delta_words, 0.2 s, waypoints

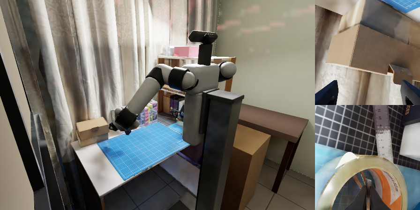R 223 627 1325, -6 76 64, 51 -53 68, 3. L -321 519 987, -70 57 44, -39 21 -90, 61. Camera 679, 0 34 94, 100 0 0

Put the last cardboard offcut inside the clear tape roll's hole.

R down 1 away 2 tipaway 0 open 13 L right 0 close 1
